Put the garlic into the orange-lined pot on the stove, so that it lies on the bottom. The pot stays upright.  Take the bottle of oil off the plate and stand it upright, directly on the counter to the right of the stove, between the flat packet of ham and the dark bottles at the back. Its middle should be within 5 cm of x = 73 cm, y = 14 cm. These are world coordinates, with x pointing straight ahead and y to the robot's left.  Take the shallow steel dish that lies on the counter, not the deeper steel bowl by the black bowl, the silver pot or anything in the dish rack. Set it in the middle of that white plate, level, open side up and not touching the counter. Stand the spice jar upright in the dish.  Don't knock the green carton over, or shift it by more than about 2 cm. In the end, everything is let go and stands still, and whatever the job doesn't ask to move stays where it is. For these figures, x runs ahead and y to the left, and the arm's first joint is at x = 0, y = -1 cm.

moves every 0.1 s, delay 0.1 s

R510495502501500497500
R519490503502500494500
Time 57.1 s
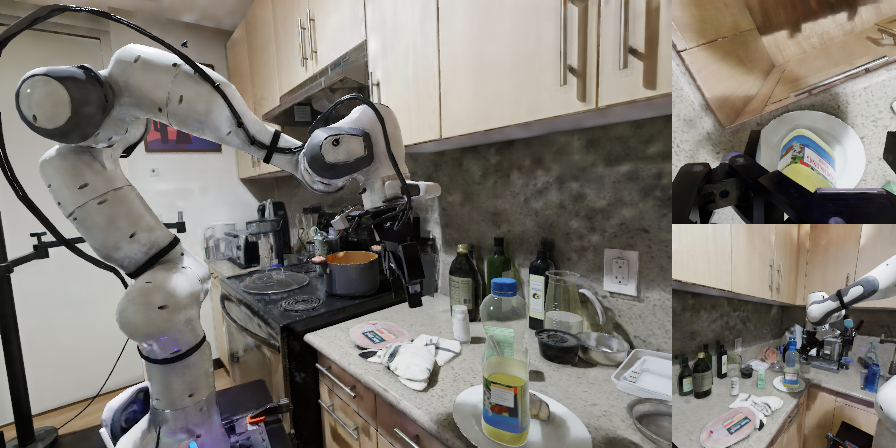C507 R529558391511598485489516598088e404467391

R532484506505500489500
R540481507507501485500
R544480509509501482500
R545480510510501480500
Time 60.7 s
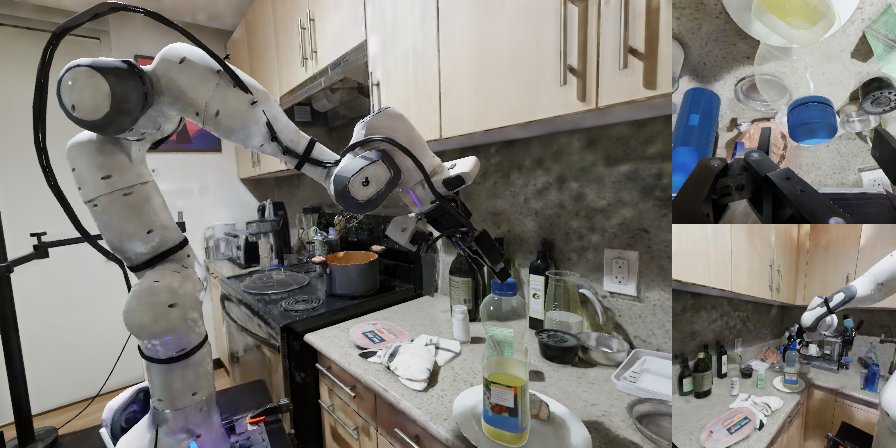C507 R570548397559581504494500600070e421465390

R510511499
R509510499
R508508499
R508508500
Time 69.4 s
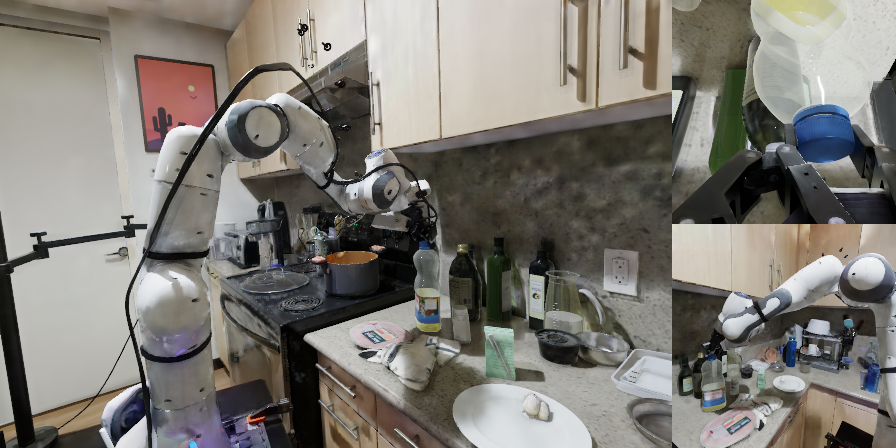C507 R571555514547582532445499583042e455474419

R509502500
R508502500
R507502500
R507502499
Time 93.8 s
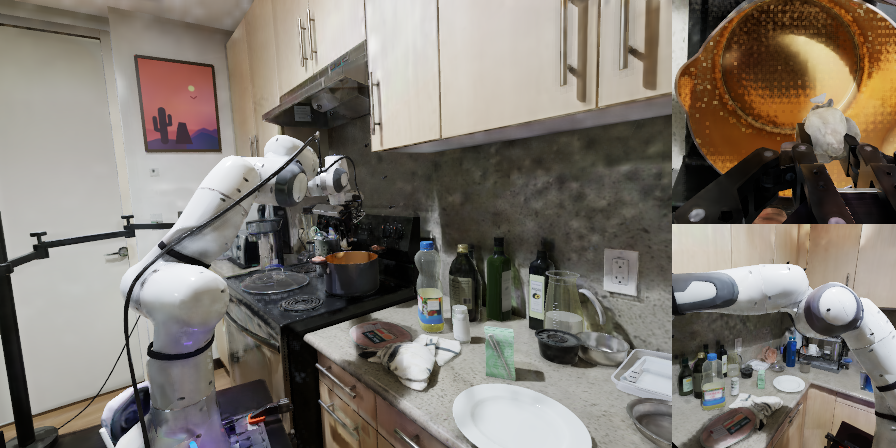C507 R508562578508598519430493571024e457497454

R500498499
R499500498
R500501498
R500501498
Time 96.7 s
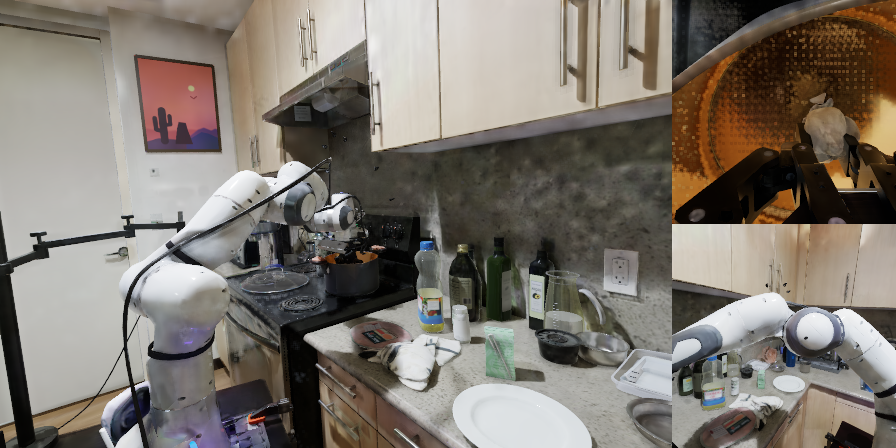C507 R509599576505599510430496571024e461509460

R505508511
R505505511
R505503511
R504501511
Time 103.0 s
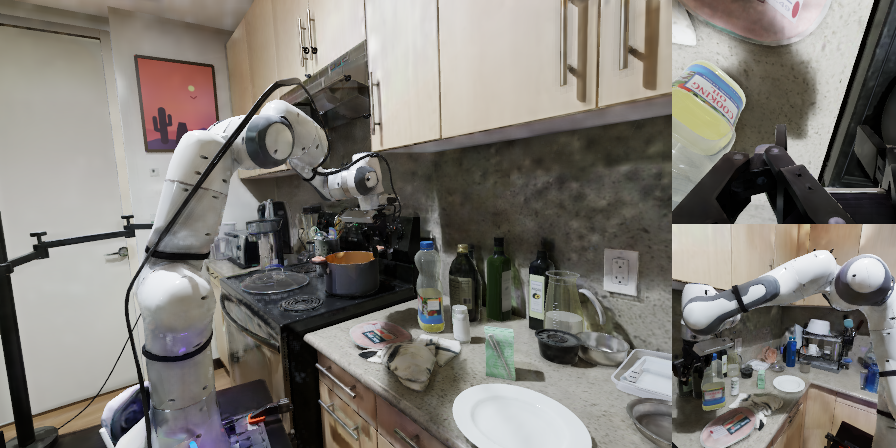C507 R536566528514599509435503576054e456478428

R512502459503500497500
R513502458503500497500
R515503457503500496500
R517503454502500496500
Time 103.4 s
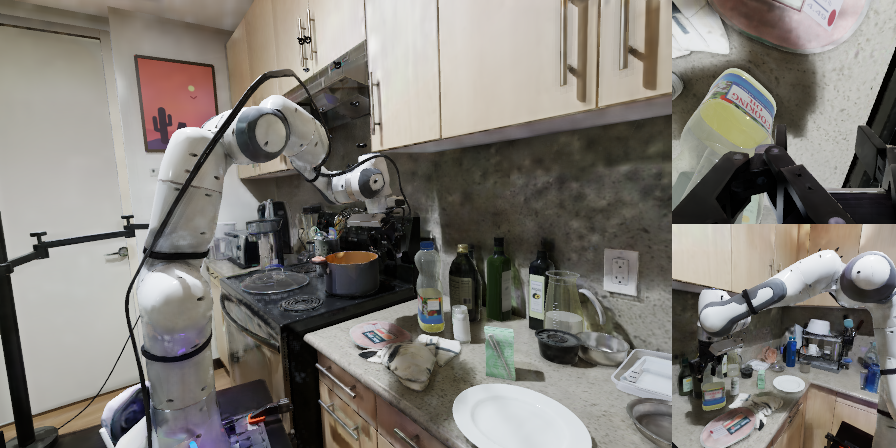C507 R542568517516598508436504577054e454475424

R513502461502500496500
R514501461503500496500
R515501460503500496500
R518502456503500496500
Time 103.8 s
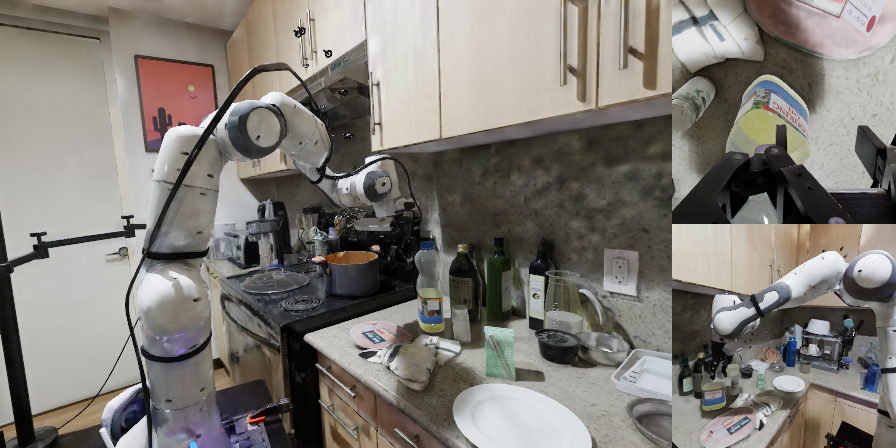C507 R548570507518598508437506577054e454474420

R514501463502500496500
R515500462502500496500
R516500462502500496500
R520500458503500495500
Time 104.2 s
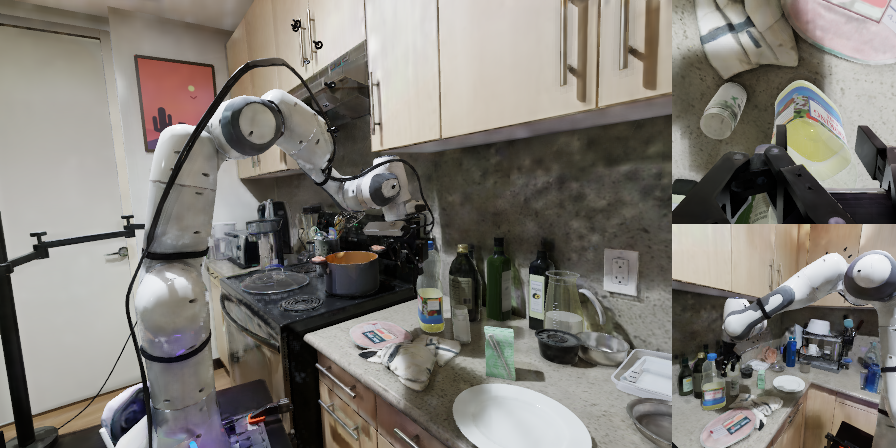C507 R555572495520598507438507578054e454473417

R516499464503500496500
R517499463503500496495
R518498463502500495495
R520498460502500495500
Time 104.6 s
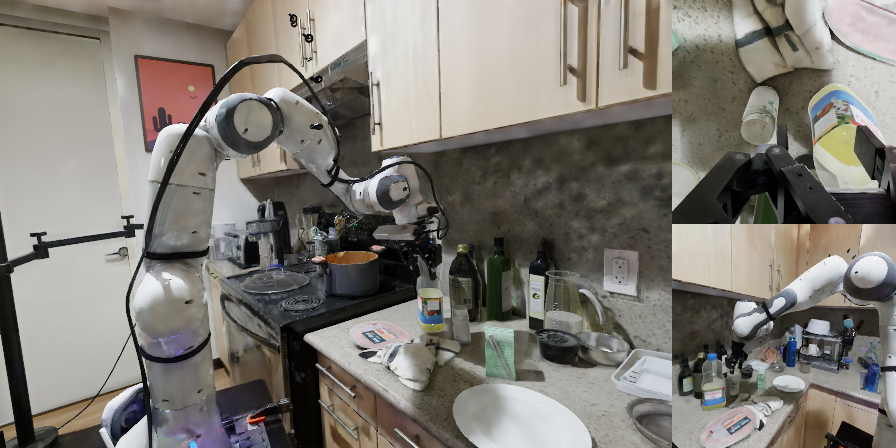C507 R562573485522597507440508579051e454473415

R516498466502500496500
R517498465502500496500
R519498464502500495500
R523498461502500495500
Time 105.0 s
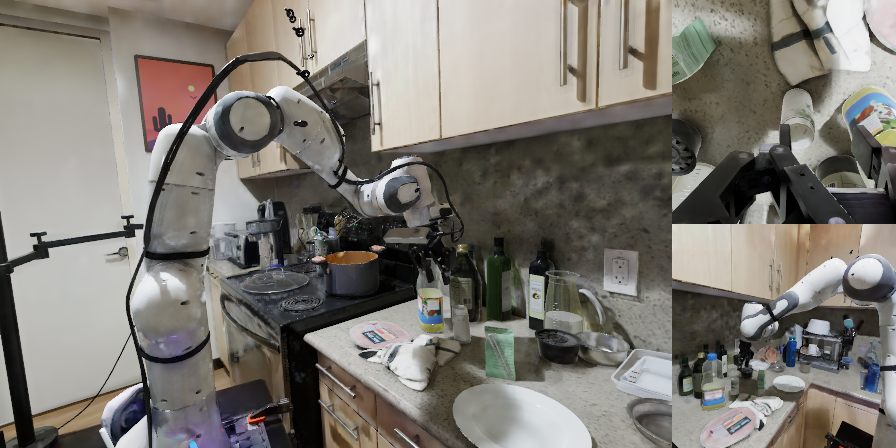C507 R569574475525597506441510580049e455473413

R518499467502500496500
R520500467503500496500
R523502467503500495500
R527503464502500495500
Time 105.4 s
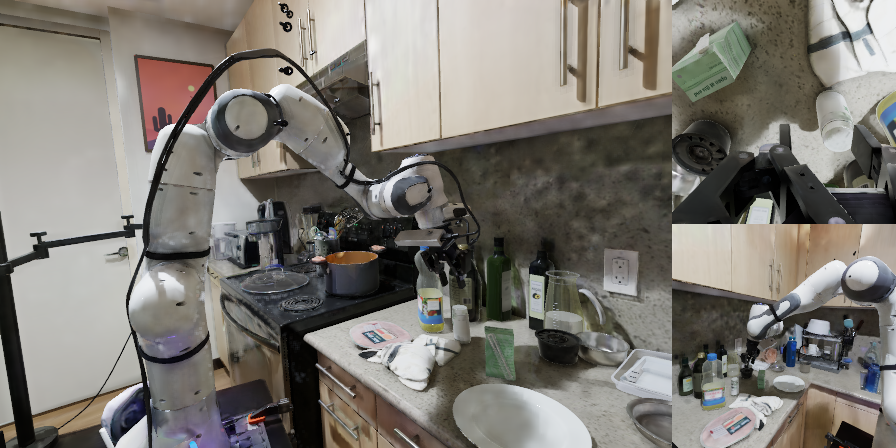C507 R575574464527596506442511581049e456473411

R522504470502500496500
R524505470502500496500
R527504470502499495500
R532504466502500495500
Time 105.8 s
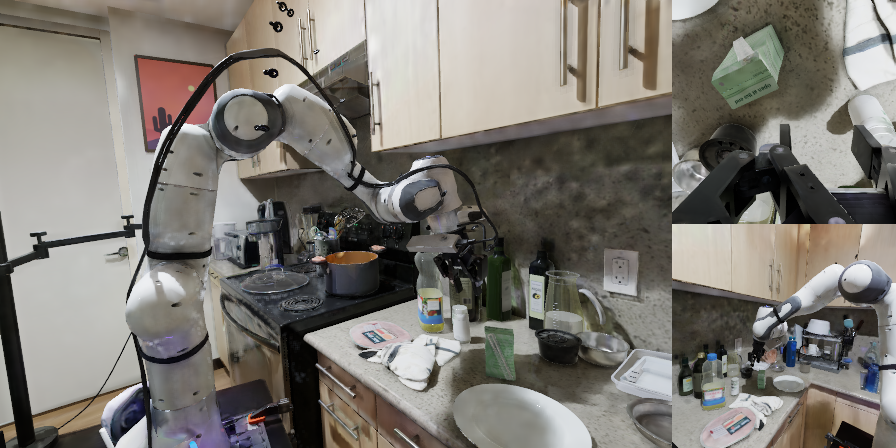C507 R581575455529596506444512582049e459474409

R528503472501500495500
R530504471501500495500
R532506471501499495500
R535507467501500495500
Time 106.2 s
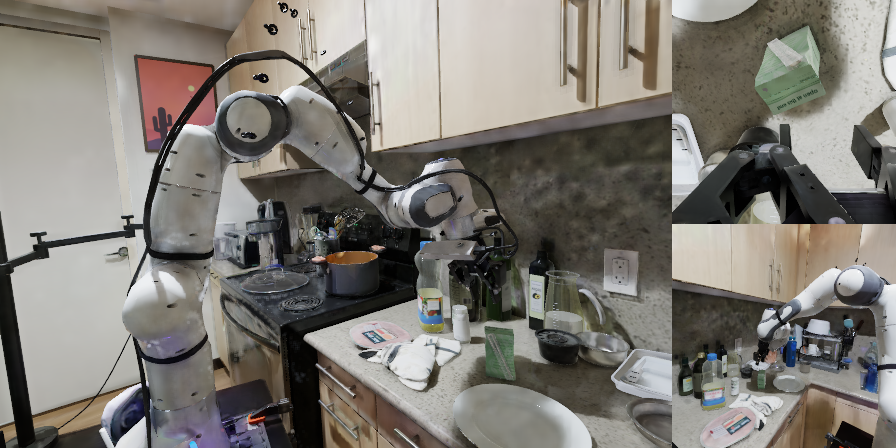C507 R588577445531595506445513583049e462475408

R530506472501500496500
R531507471501500496500
R533508471501499495500
R536509467501499495500
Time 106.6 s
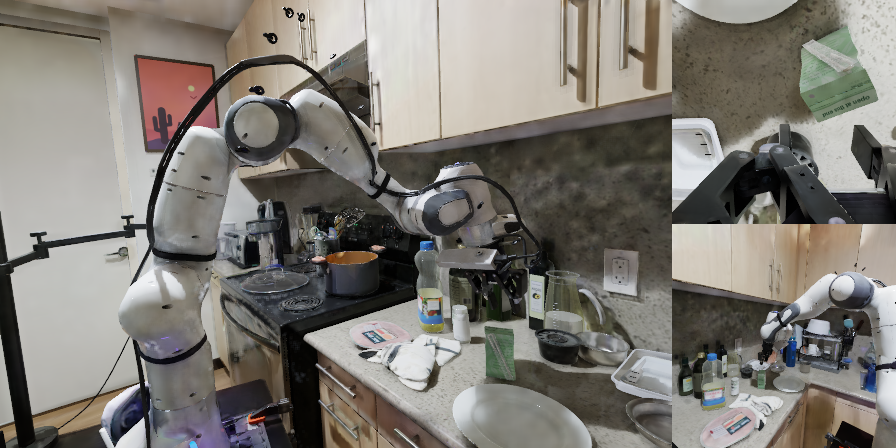C507 R595580436532595505446514583049e467478407

R531508472501500495500
R531509471501500495500
R533510470501500495500
R535511467501500495500
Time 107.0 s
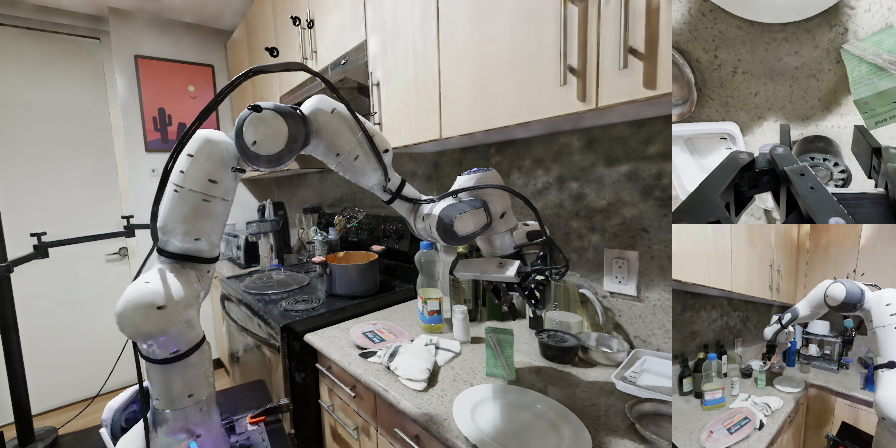C507 R602584427534594505447514584049e472481405

R531509472501499495500
R532511471500499495500
R533512471500499495500
R535513468500500495500
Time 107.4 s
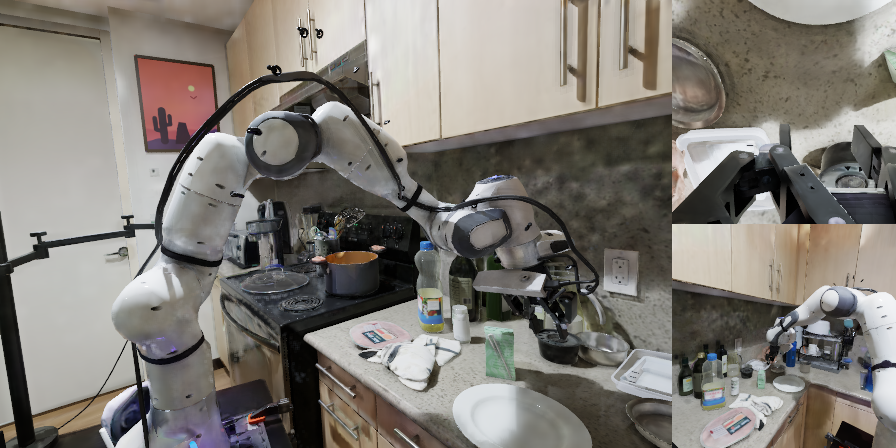C507 R609588418535593505448515584049e477485402

R531510474501500495500
R532512472501500495500
R534513472500499495500
R535514471500499495500
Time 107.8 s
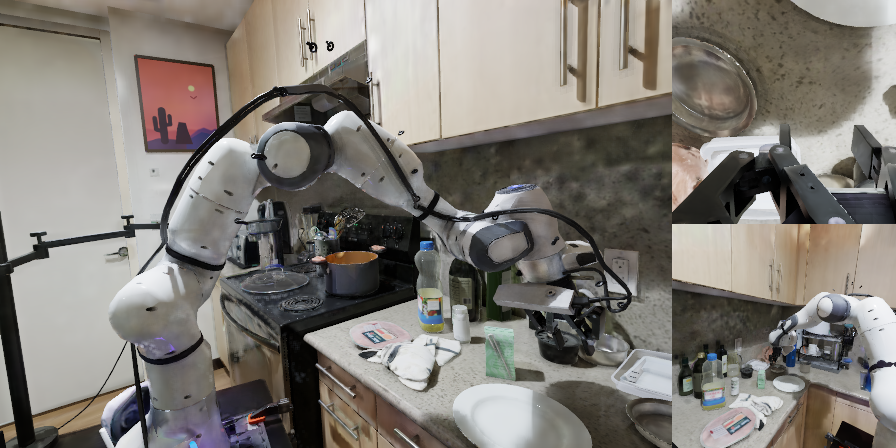C507 R616592409537593504450516585049e483491400

R531512475500499495500
R529513480501499495500
R526513485501499495500
R524511489501499495500
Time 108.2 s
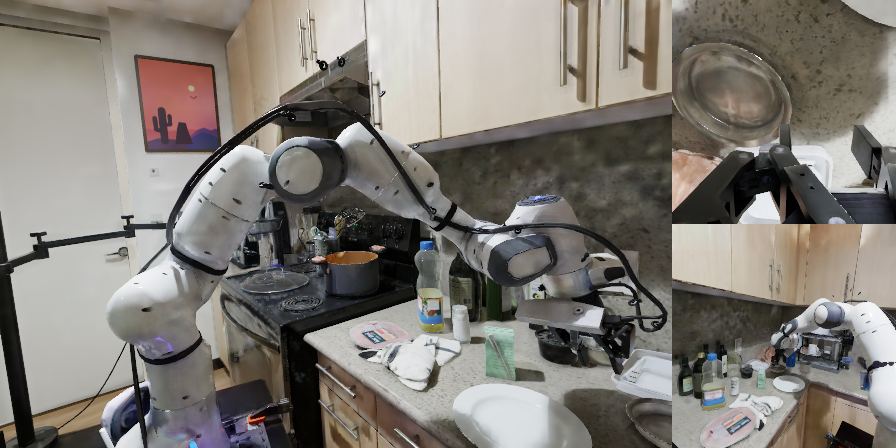C507 R623597401538593504451517585049e488497398

R522510491501499496500
R520507492501499496500
R517505493500498496500
R515504494500498496500
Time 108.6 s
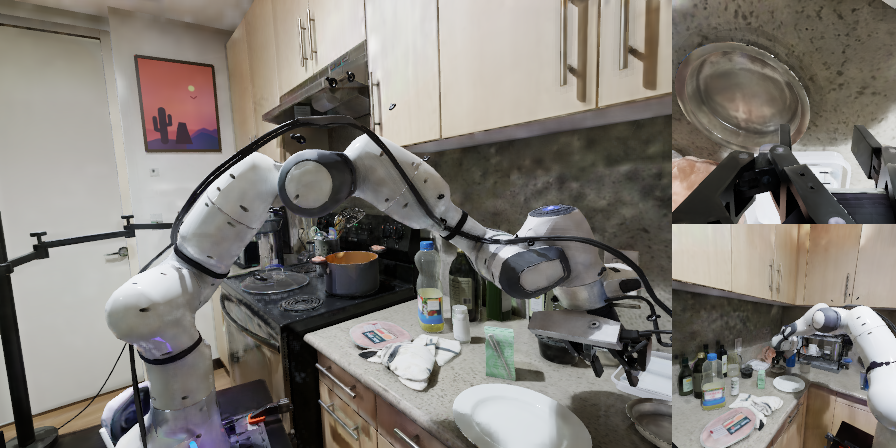C507 R627601398539592504451517586049e492502396

R514503494500498496500
R513503494500499496500
R513503494501499496500
R511501496501499497500
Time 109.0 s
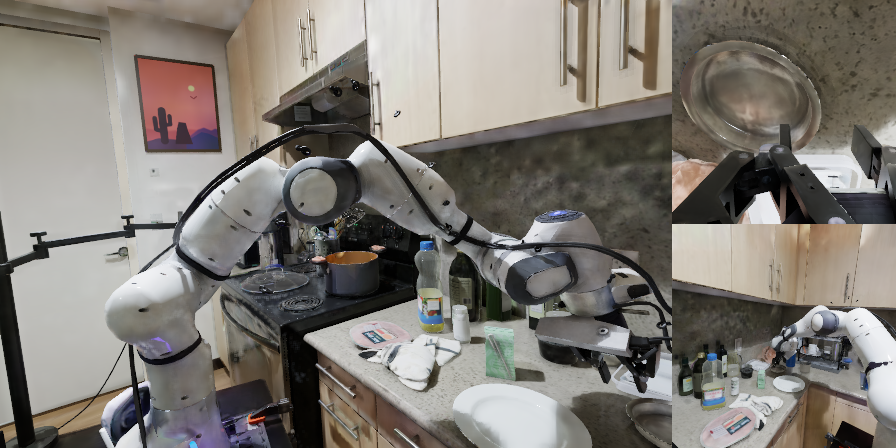C507 R629603397539592504451517586049e493504396

R509499497500498497500
R507498498500498497500
R506497499500498497500
R505497500500498497500
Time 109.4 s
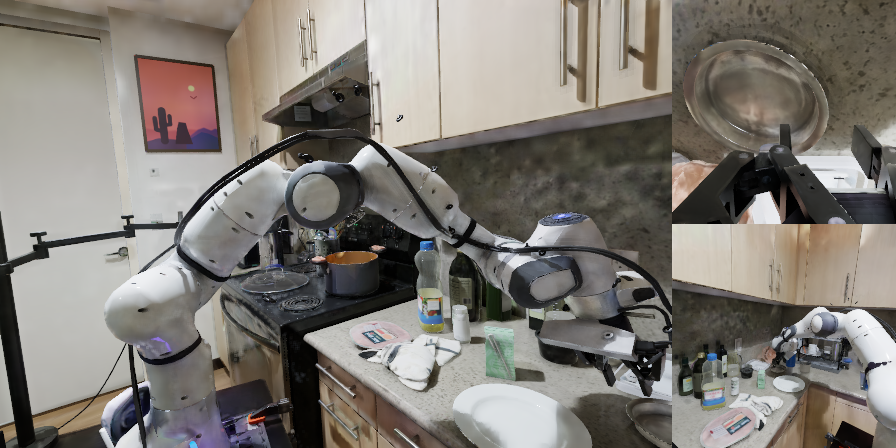C507 R630604396540592504451517586049e494506395

R505497499500498497500
R504497499
R503499499
hold
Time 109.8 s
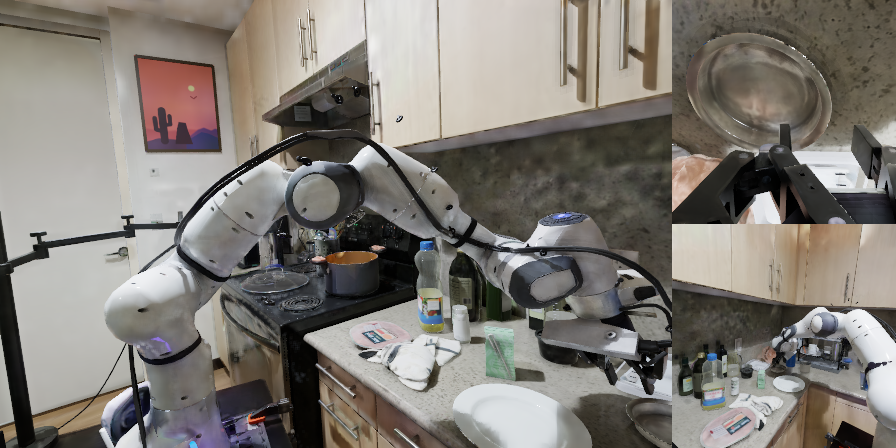C507 R631603396541591504450518585049e494506395

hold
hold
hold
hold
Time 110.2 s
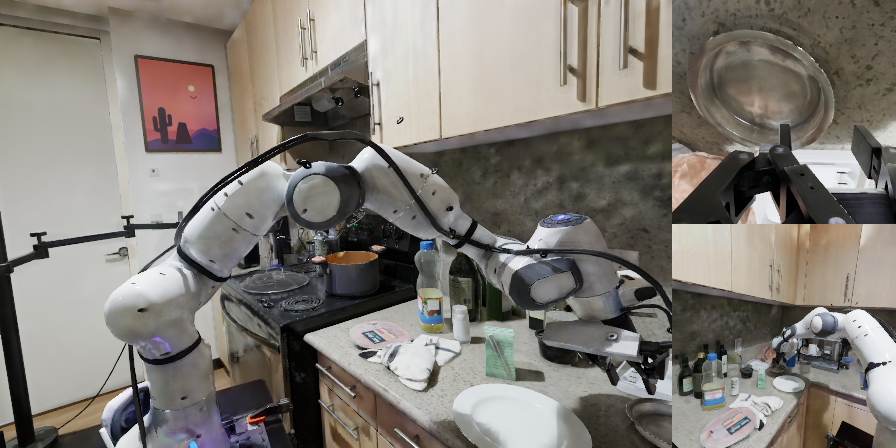C507 R632604396542591505450519585049e494506395

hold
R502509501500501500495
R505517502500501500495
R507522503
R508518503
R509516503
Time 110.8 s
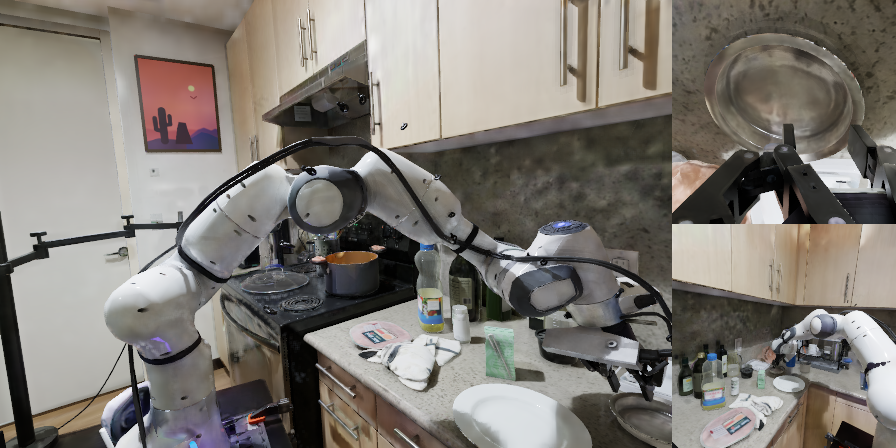C507 R632608396542591505450519585044e495508395

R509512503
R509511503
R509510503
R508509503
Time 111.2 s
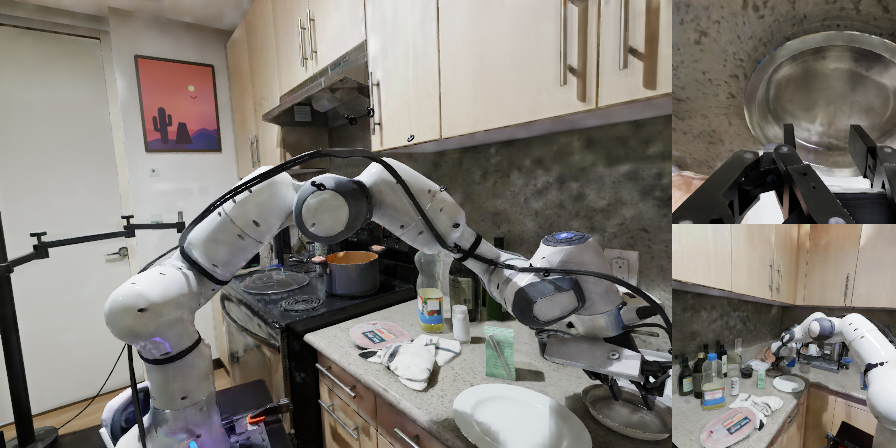C507 R633612397542591505450518585044e497512395

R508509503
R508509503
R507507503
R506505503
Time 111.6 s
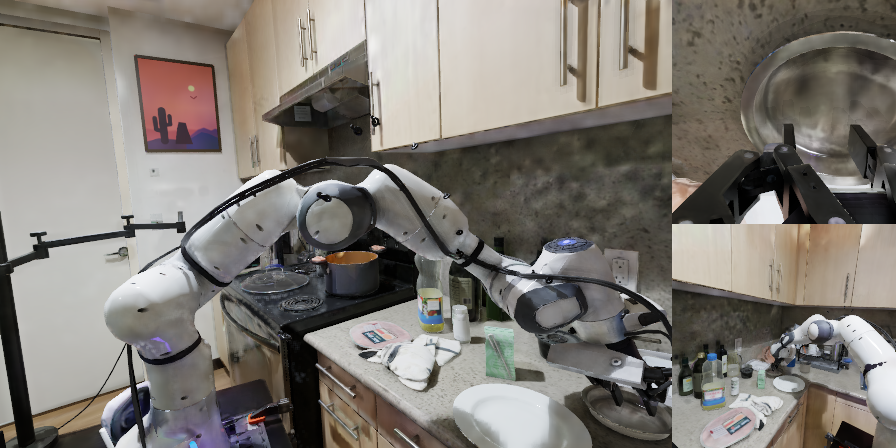C507 R634615397542591505450518585044e498514395

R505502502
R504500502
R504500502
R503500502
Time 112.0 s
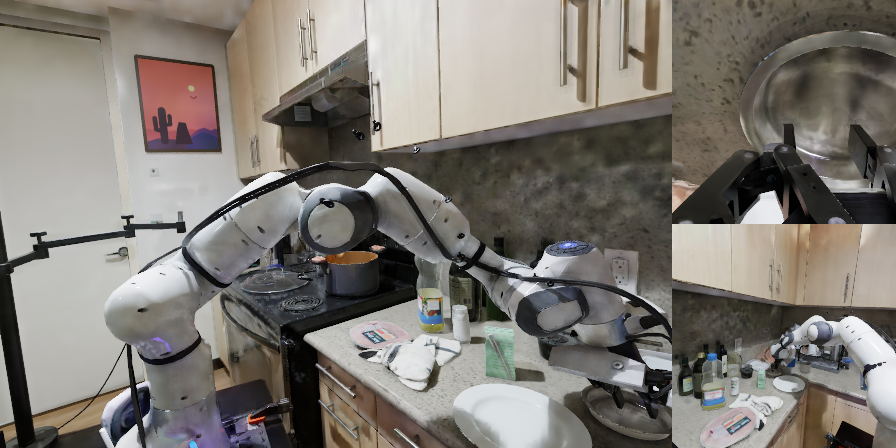C507 R635616397542591505450518585044e499516395

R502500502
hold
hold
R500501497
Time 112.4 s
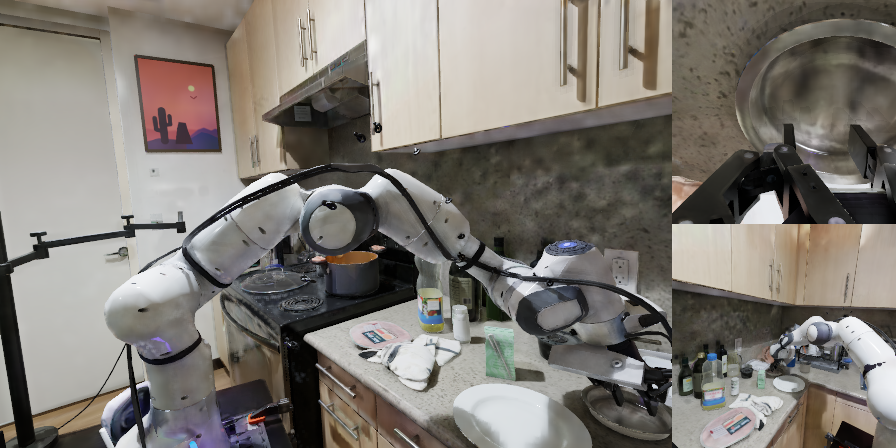C507 R636616398543590505451518585044e499516396

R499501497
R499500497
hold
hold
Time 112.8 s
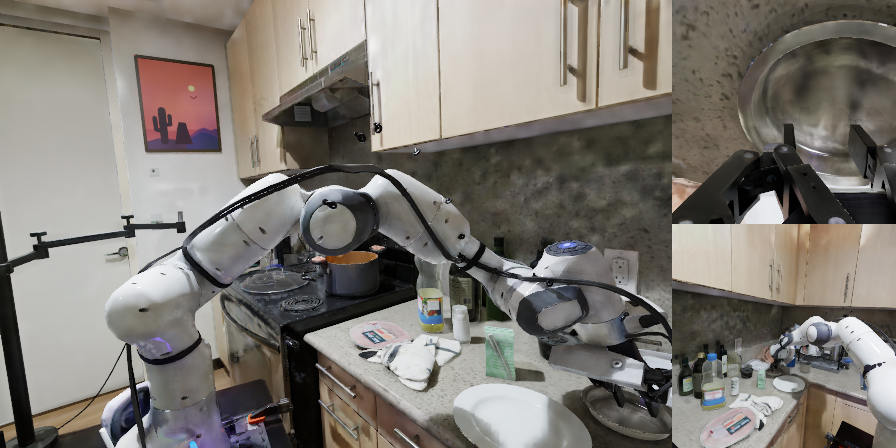C507 R636616398543590505451519585044e499516396

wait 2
R494491504
R489483508
R482477512
R474474515
R465477517
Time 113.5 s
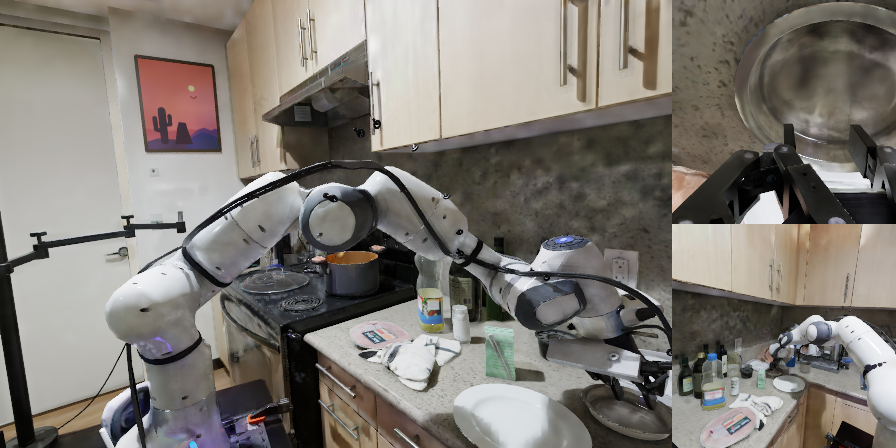C507 R636613400543590504451519585044e498514397

R459480518
R458487519
R457492519
R465503515
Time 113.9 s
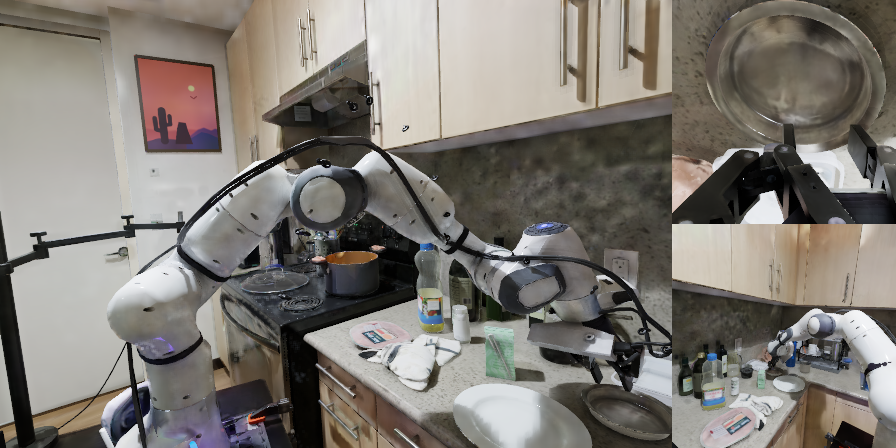C507 R630608406542591505451518585044e495507399

R473510511
R481511506
R488511501
R493509499
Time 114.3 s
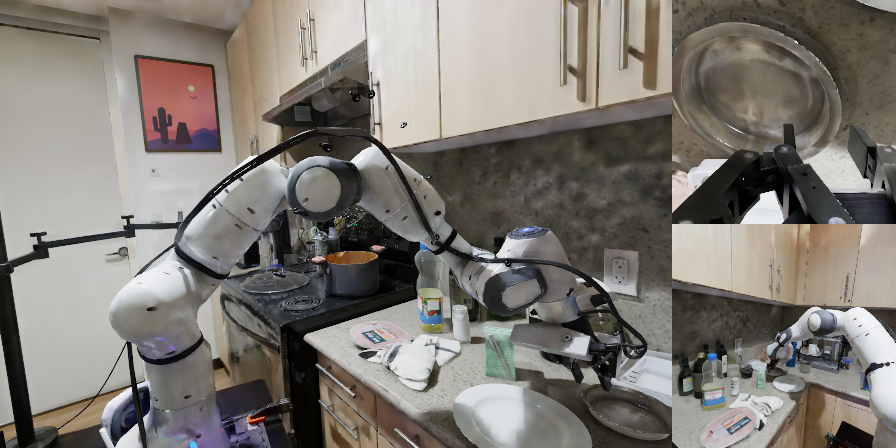C507 R624611410541591504451518585044e493504401

R497508499
R499509500
R501510501
R503510501
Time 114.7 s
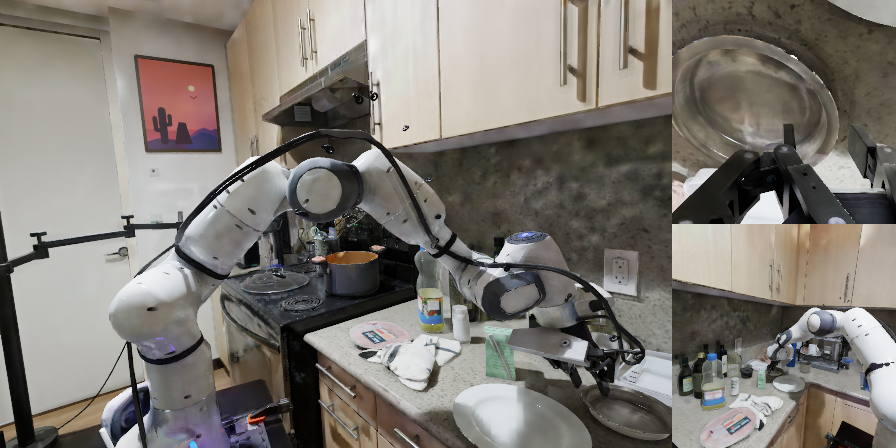C507 R624613410541591504451518585044e493504401

R504508501
R504505501
R505502501
R504500501
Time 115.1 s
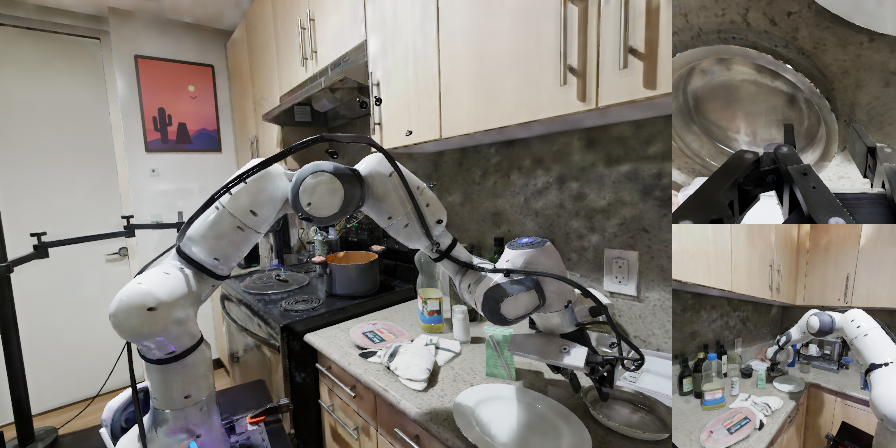C507 R624616410540591504451518585044e494506401

R504499501
R503499501
R503500501
R502500501
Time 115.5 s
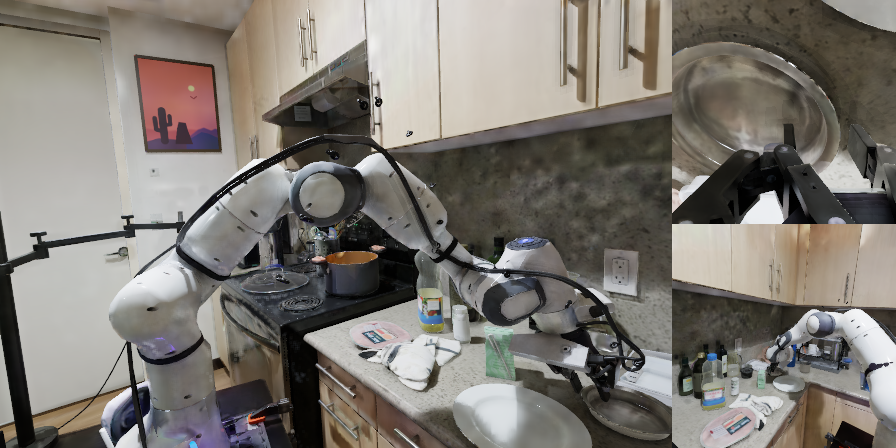C507 R624616410541591504451518585044e494506401

hold
hold
hold
hold
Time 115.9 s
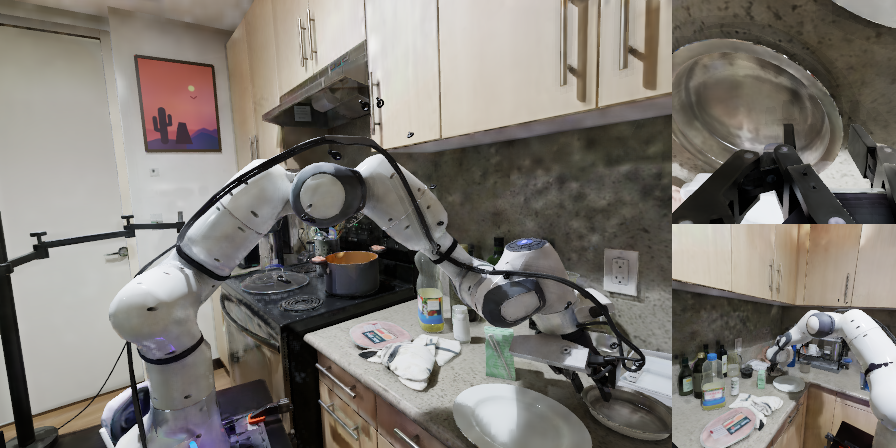C507 R625616410542591504451519585044e494506401

hold
R500500501501500501460
R500500501501500501460
R500500501501500501460
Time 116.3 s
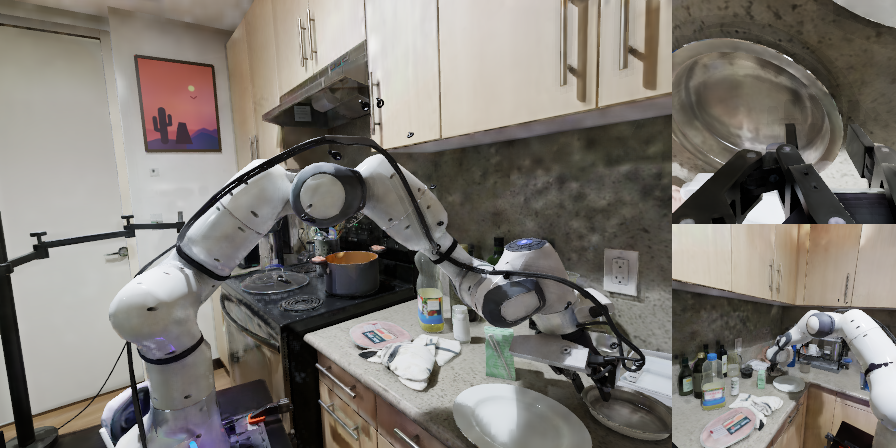C507 R625616410542591504451519585037e494506401

R500500500501500501469
R500500499500500501478
R499500499500500501488
R499500499500500501495
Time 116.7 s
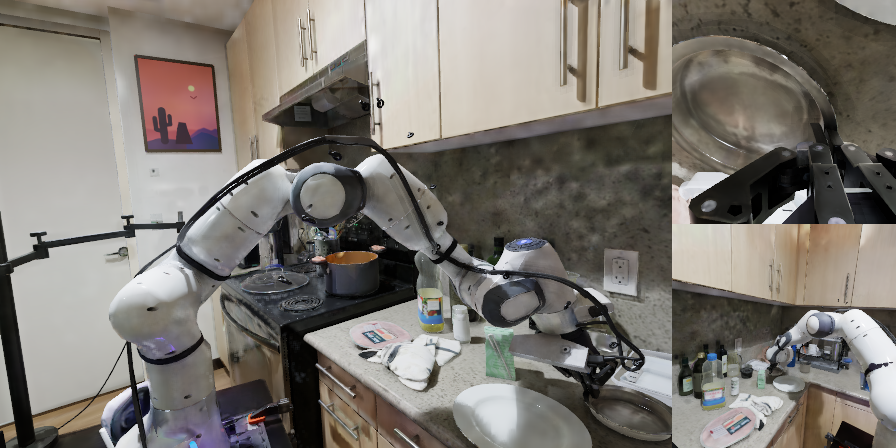C507 R625616410542591504451519585005e494506401

R499500499500500501495
R499500499500500501495
hold
hold
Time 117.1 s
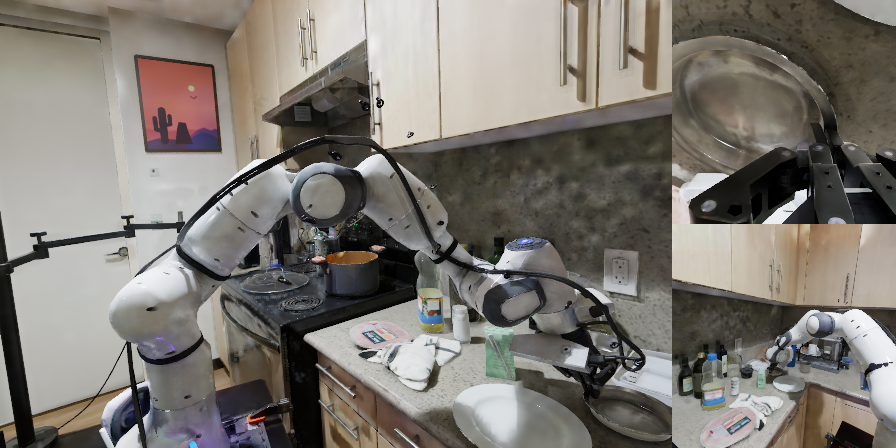C507 R625616410542591504451519585005e494506401

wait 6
R495491500
R491481499
R478470499
R465460497500501500495
